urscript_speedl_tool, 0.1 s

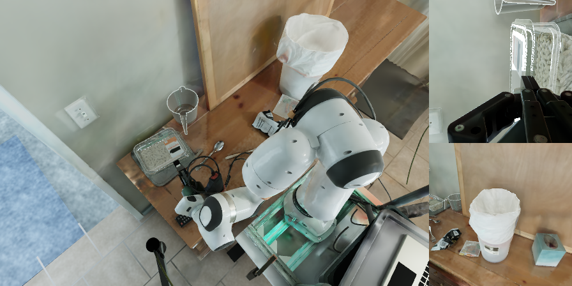R -151 937 389, -48 18 86, 11 98 -15, 2. Camera 1073, -1 89 45, 100 2 0

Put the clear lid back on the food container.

speedl(in_tool([0.016, -0.006, 0.069, 0.02, -0.06, 0.00]), a=5)
rq_move(254)
